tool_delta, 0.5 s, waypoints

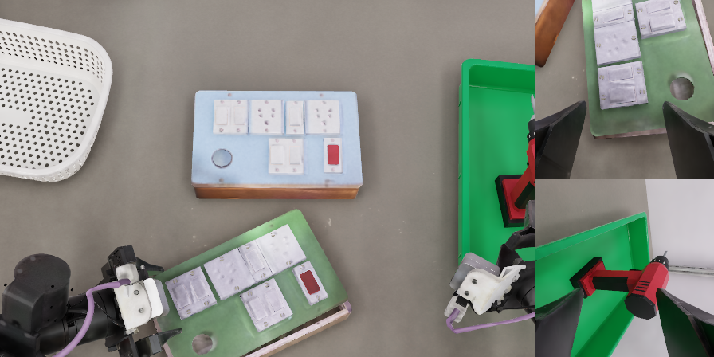R 335 811 276, -31 38 87, 20 -87 45, 75. L -119 876 199, 83 43 35, 33 13 -94, 79. Camera 962, 2 92 39, 100 -2 0

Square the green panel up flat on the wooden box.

R439512485493472473499 L512489517512515485501
